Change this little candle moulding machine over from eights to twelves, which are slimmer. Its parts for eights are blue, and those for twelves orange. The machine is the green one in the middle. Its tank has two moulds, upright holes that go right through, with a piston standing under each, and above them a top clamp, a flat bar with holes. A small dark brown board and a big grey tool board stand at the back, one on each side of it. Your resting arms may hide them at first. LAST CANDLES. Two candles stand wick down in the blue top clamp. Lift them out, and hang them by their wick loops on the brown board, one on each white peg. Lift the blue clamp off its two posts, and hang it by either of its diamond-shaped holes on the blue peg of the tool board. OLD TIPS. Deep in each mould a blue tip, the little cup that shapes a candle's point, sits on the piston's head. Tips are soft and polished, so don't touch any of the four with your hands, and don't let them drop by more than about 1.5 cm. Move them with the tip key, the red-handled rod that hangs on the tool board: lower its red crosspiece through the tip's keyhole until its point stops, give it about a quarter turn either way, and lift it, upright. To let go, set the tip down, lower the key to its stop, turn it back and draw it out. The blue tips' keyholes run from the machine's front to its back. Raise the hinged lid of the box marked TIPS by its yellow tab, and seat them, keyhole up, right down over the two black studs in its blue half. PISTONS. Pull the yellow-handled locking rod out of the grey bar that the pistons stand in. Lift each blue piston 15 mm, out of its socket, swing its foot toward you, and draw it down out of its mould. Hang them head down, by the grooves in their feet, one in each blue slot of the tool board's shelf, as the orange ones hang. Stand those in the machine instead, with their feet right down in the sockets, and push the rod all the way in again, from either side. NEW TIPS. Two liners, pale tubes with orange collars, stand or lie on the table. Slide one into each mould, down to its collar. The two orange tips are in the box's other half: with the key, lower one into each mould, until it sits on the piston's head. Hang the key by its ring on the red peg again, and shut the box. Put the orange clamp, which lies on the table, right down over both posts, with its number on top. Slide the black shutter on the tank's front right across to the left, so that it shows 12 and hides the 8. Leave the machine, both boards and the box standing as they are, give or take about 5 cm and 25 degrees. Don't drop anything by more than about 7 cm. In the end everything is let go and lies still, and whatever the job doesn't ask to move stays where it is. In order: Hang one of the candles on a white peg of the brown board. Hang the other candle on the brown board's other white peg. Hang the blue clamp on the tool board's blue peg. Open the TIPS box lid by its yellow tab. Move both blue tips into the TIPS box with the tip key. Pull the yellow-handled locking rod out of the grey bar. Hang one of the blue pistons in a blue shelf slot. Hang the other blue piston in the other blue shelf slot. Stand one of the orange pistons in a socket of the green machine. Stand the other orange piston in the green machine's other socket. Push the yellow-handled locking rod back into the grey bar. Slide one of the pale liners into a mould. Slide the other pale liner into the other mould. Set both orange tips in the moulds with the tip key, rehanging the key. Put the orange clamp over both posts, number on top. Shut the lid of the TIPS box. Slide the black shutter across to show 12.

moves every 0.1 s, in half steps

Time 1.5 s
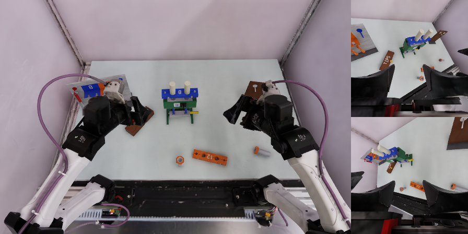C559 R553669356466552579587550504084 L466667363546537581588466466084

L525504517513498506460
L549510533526496510460
L549508533528496510470
L550498551538492510500
L548482564548488511500
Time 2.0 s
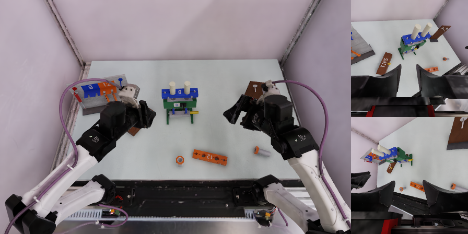C559 R553669356466552579587550504084 L475673365545534582589475461044

L539470557546488507500
L553474555548492509500
L549470559550488509500
L542466550545490505500
L544472550539492504500
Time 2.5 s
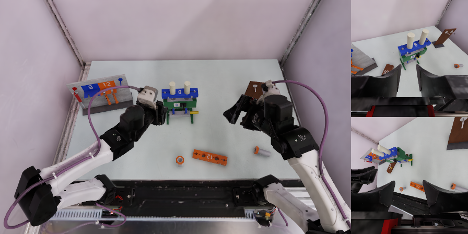C559 R553669356466552579587550504084 L486676373542521588591492459044

L532464550536492501500
L531460548534492499500
L528470538528496500500
L521468531522498499500
L514466528518498495500
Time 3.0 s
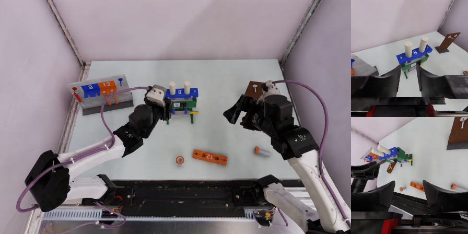C559 R553669356466552579587550504084 L491676380539511591592499460044

L512468527514498496500
L512470527511498494500
L514466526509498495500
L514460528511500492500
L513454532511500492500
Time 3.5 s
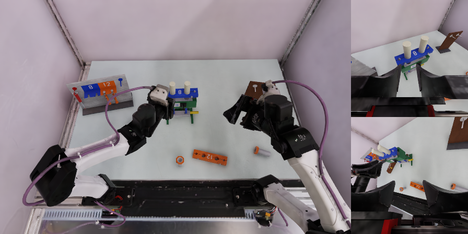C559 R553669356466552579587550504084 L492678382539512591592501461044

L510452527511498492500
L509454521511500492500
L510456515511500492500
L508458513511500492500
L508458513511500494500
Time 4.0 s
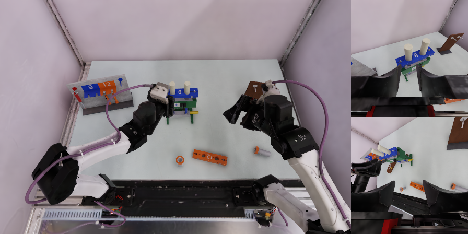C559 R553669356466552579587550504084 L492677384538511592592500462044

L508460513511500494500
L508464511509500495500
L503474508505500495500
L501488504
hold
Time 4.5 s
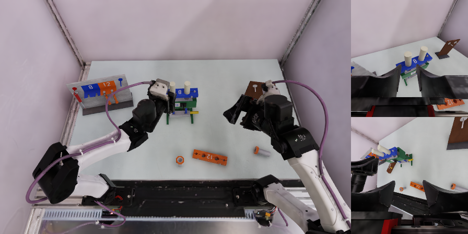C559 R553669356466552579587550504084 L494672386538505592592499462044

hold
L502504498
L502504498
hold
hold
L502504498
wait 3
L504504512
L508502523
L508502525
L508500525
L507498519
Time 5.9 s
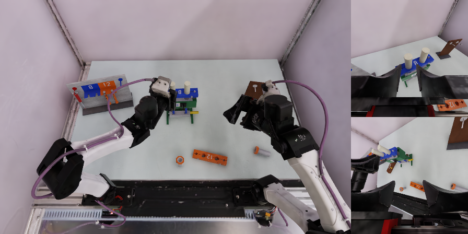C559 R553669356466552579587550504084 L495673389538507592592500462044

L507494521
L504494516
L504492516
L504492516
L507490521
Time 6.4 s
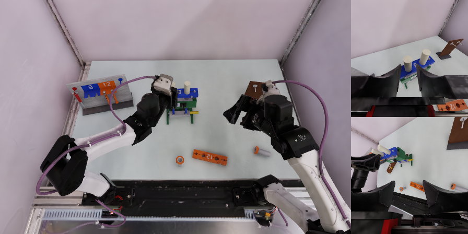C559 R553669356466552579587550504084 L496674391539508592592500461044

L505492519
L504490514
L501486508506500497500
L501484506506500497500
L499484506506500497500
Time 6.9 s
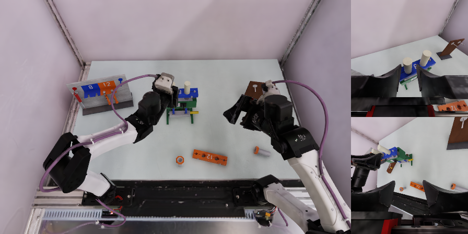C559 R553669356466552579587550504084 L497674393539508592592500461044

L499486506506500497500
L499488506
L499492504
L500496502
hold
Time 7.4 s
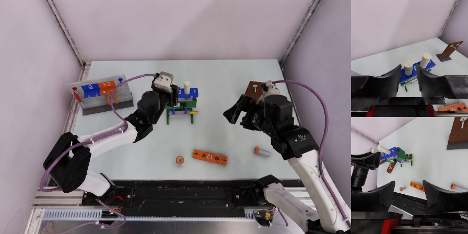C559 R553669356466552579587550504084 L497672394539506592592499461044

hold
hold
hold
L500502500498498500460
L500502500498498500460
L500502500498498500470
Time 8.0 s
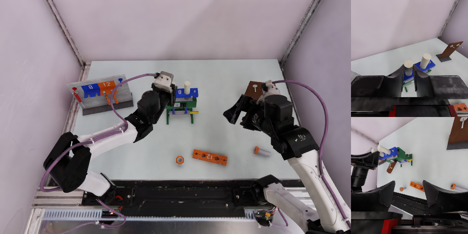C559 R553669356466552579587550504084 L497672394539505592592500461024

L500504498498500500478
L498504498498500500478
L500504498498500500478
L500504498
hold
L498490498
L498476498
L498466498
L498454498
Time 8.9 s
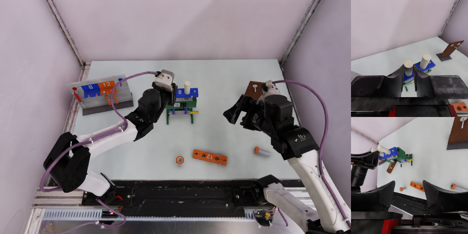C559 R553669356466552579587550504084 L497671394539508592592501461024

L497436496
L495416495505500495490
L495398495507500493490
L493386493509500493490
L492418489507500495490
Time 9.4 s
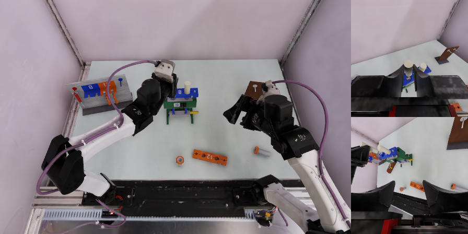C559 R553669356466552579587550504084 L498660395539507592592500461024

L490456489
L492488489
L495496491
L495490493
L495488493
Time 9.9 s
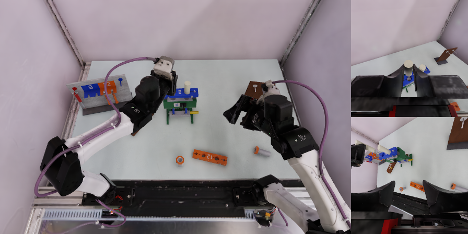C559 R553669356466552579587550504084 L497657395539507592592500461024

L495486493
L495486493
L495490495
L498498498
L500506500
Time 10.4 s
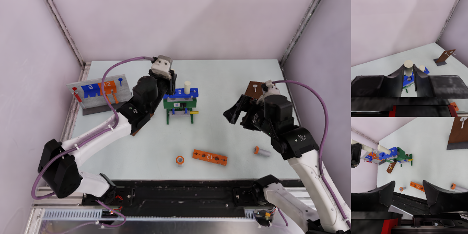C559 R553669356466552579587550504084 L496654394539504592592499461023

L502508502
L502508502
L500508502
L500508502
L502508502
L502508502
L502508502
L500508502
R493500497511494490464 L506512487484506500490
R487500494521488481464 L510518472469512499490
R481500493532482471474 L514524459455516499490
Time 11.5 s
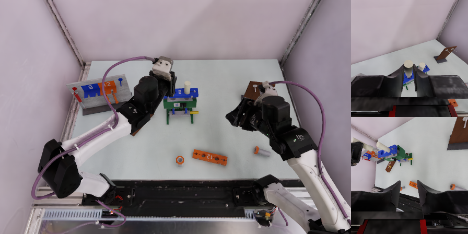C559 R552670356466553578588548506049 L496657393539509592592500461024

R481496497539480466500 L519512451448520494490
R486486504547482463500 L522506444446522492490
R489484510549486462500 L521514438442522492490
R490486512549486462500 L519526437440522493490
R490484512547486463500 L517534437437522495490
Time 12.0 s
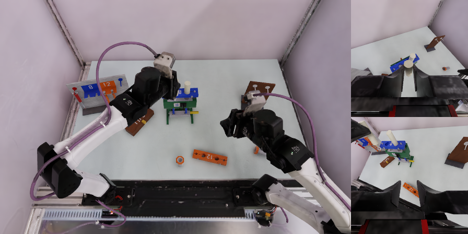C559 R546671352460541582592523533048 L500658384551534579586485451024

R492484511547486463500 L519542438435522496490
R489480510549486464500 L521544438433522498490
R489480506550486466500 L521542436433522498490
R487480506550486466500 L518536433435522496490
R487478506550486466500 L516530431435522496490
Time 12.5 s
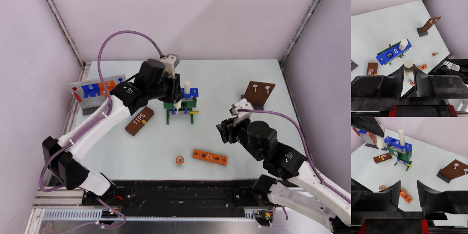C559 R542672350456530585587493548048 L503665376559558557580469449024

R487478506550484466500 L516528429435520496490
R486476504550484466500 L518526429435520496490
R484476502548484467500 L518524429435520496490
R482476501548484467500 L515524427433520496490
R482476501548482467500 L513520427432520494490
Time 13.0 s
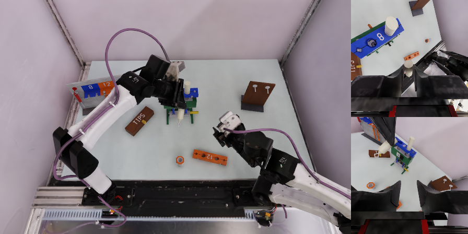C559 R538672349448519583575463555048 L507671367564572528574452453024

R484478498548482469500 L513518425432520494490
R483478496548482469500 L513514423432520494490
R479478495548480469500 L509504438449516496490
R477478495548480469500 L505492453463510495490
R477478495548480469500 L501484467477504495490
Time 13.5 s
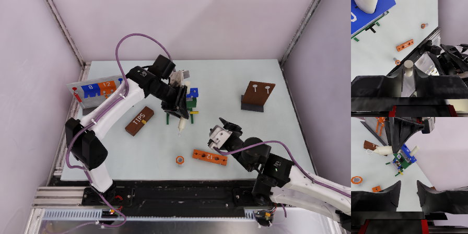C559 R534672348441511580557435551048 L508676359565576503571441461024

R474478492546476469500 L501480478483502494490
R472478488546474469500 L501480482487502494490
R470478486546472469500 L500482484487500496490
R467480485546472469500 L500484488489500496490
R465484483546472469500 L499492492491500497490
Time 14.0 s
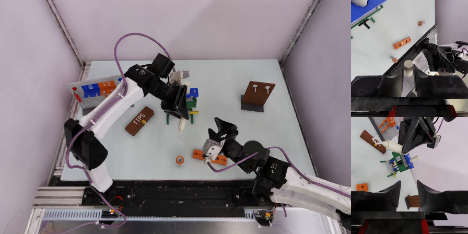C559 R531672347433507574534414539048 L509673357567574499569438463024

R465484481546470469500 L499500496
R465484481546470467500 L500504498
R465486481544470467500 L502504500
R465488483544472467500
R465492485544472467500
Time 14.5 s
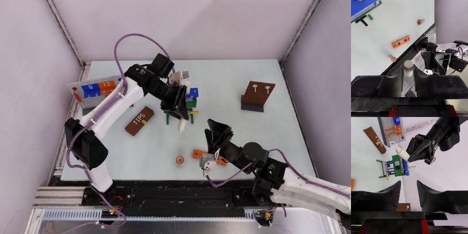C559 R526671344423506563509402520048 L508673356567574497569436464024

R465496485543472465500
R468496487543472465500
R469494484545472465500
R469496484545472465500
R467496483545472465500
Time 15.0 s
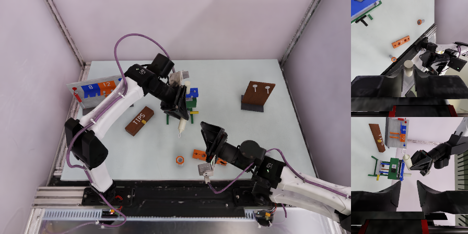C559 R521671343416509554489401498048 L508673356567574497569436464024

R464500491534478473500
R465500497524484482500
R468494503515488492500
R473482506512492498500
R477470508511494504500
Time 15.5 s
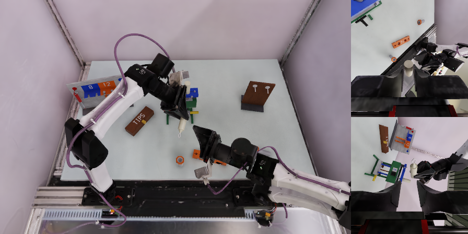C559 R516676342413517547473405485048 L508673356567574497568436464024

R477466508511496506500
R477462508511496508500
R481458507510496511500
R484454504510498511500
R490450503508498513500
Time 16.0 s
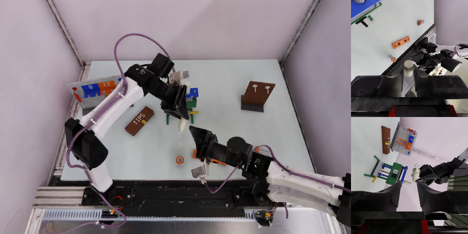C559 R513678343413519546470406484048 L509673356567574497568436464024

R492452503508498513500
R492452503508498511500
R492452501508498511500
R494458503506498511500
R496474503503500508500
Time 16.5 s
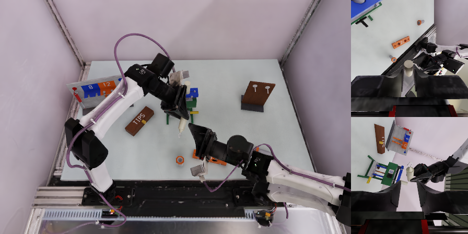C559 R512673344412514546475405480048 L509673356567574497568436464024

R498492500
hold
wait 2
R489506506
R477510509500502498500
R472510512
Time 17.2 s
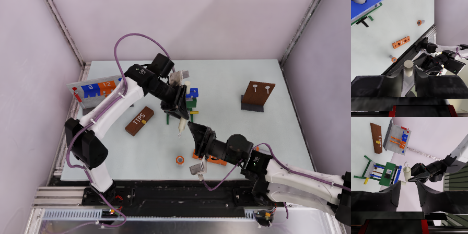C559 R510672345412513546475405480048 L509673356567574497568437464024

R468512513
R481502507
R485490508503504506500
R487480506503504508500
R485486508503504506500
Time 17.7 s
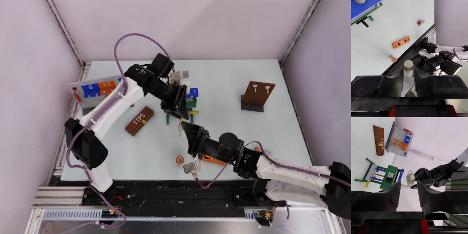C559 R506675347412515546474405481048 L509673356567574497569437464024

R485496508
R485498508
R485498508
R489496506
R494494503
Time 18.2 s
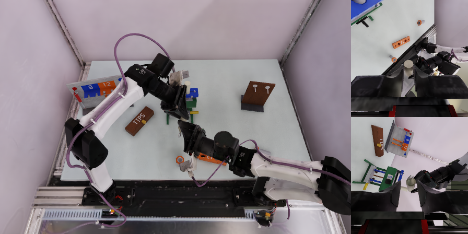C559 R503676348413515546474406481048 L509673356567574497569437464024

R498494500
R500494500
hold
hold
hold
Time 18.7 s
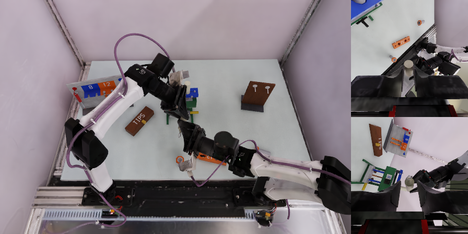C559 R503675348413514547474405480048 L509673356567574497569437464024

hold
hold
hold
R500500498498500500460
R500500498500498500460
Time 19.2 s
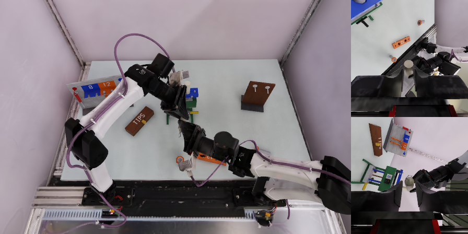C559 R503675349413514547475405481031 L509673356567574497569437464024

R500500498500498500463
R500502500500498498478
R500502500500498498478
R500502500500500498478
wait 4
L500500500500500500516
L500500500500500500516
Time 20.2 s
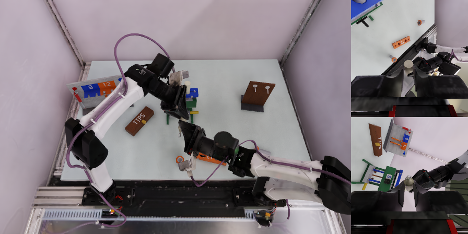C559 R503675349413514547474405481023 L508673356567574497569437464030

L500500500500500500515
hold
hold
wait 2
L484482500
L468466501
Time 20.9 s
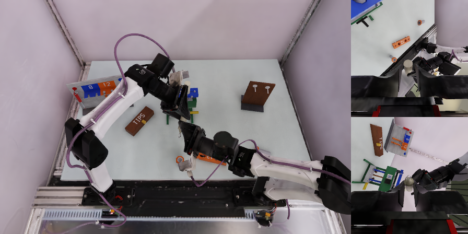C559 R503675349413515547473405481024 L508673356567574497569437464038

L460456506512496500500
L458446514524492498500
R522496497499502506490 L472458518540490498500
R542496494498506512490 L483468523553486500500
R564500507491514524490 L493486533559482501500
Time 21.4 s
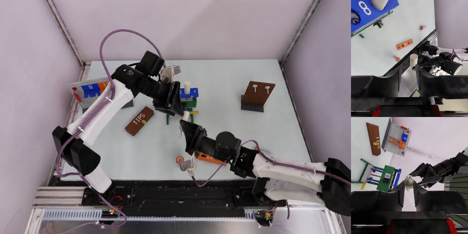C559 R505672348413510548478405480024 L502668358566574512572442461038

R576520519482520531490 L503496544561480501500
R580532536475526536490 L512498553563478501500
R579534541474528540490 L513494559563474499500
R579524539475528546490 L513486561566472498500
R581514538475528550490 L511480563568472496500
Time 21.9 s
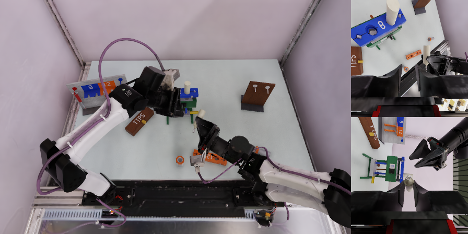C559 R519676354420500560495400493024 L502673362561569540577459451038

R583510538475530552490 L510474563568470494500
R585508538478530554490 L508472566568470494500
R584512536478530554490 L508468566570470494500
R584516536477528552490 L508466566570472494500
R584518536475528552490 L507462562572472493500
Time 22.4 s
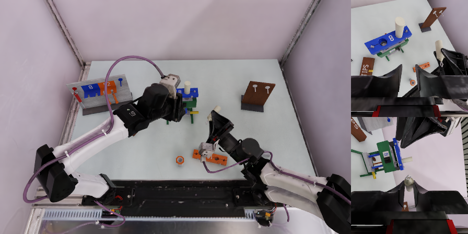C559 R533676361434486574523403503024 L503676368554552566583476450038

R582522536475528552490 L505458562572472493500
R582530534473528551490 L503454558574470493500
R582536534473528551490 L502448556574470493500
R584538534475528550490 L503446562571470491500
R582544534473528551490 L508446570570472492500
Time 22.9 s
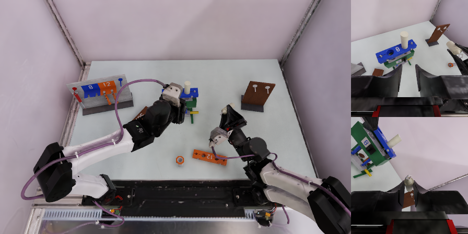C559 R548677369454479586551414506024 L505676375546525585589494454038

R582546532475526552490 L516454582553476492500
R581548530475526552490 L523466588538482494500
R583550528475526552490 L516466564523488492500
R581548528477526552490 L509454545519492491500
R579552527477526552490 L502442528516494487500
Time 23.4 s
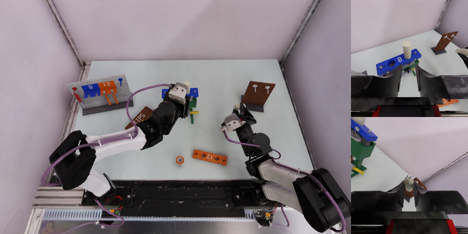C559 R561683376474482595571430506024 L508679384540514590591501459038

R577558529477526552490 L505442519514496488500
R577556529480528554490 L505452518513496490500
R577550529482528553490 L503456518511496492500
R577544531484528553490 L502462516509496493500
R576534533486528555490 L500480512506496497500
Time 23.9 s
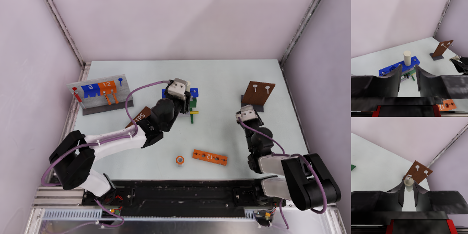C559 R578695382498494600589454499024 L509671386540505591592499460038

R574530537488528554490 L499500506
R570540538484528553490 L498510502
R570552536479526552490 L500512500
R570562534475526552490 L500508498
R570564532475526550490 L500506498
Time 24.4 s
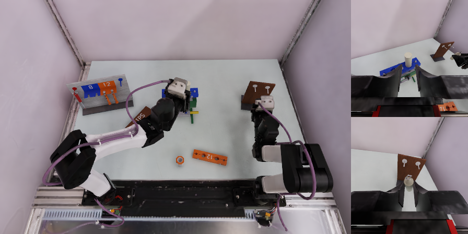C559 R593699390517503598597481483024 L509671387539505592592499461038

R559564532477522546490 L500506498
R544558524479516537490 L500506498
R528550524484512529490 L500506498
R516540526487506522490 L500506498
R510530529490504516490 L502506498
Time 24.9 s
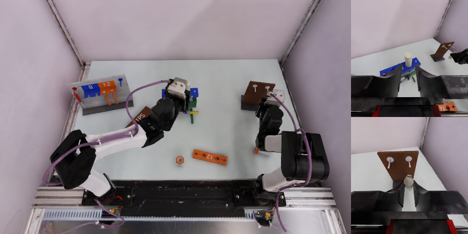C559 R601705395526514595596496474024 L508671387539505592592499461038

R509524523492502511490 L502506498
R507520517495502509490 L500506498
R504520516495500507490 L500504498
R505520518495500505490 L502504498
R505514519
